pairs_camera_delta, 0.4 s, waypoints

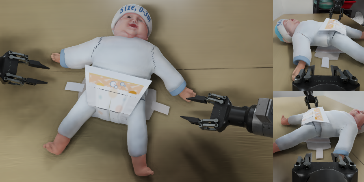R 138 48 911, -80 -11 59, 34 -89 29, 52. L -266 -46 959, 88 19 44, -4 95 -32, 43. Camera 948, 0 -33 -94

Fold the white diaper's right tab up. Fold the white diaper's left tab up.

R: position x=+2 y=+4 z=+8 rotation rx=+0.3 ry=-0.7 rz=+5.1 grip=-8 | L: position x=+3 y=+1 z=+1 rotation rx=-0.1 ry=+0.1 rz=+0.3 grip=-1
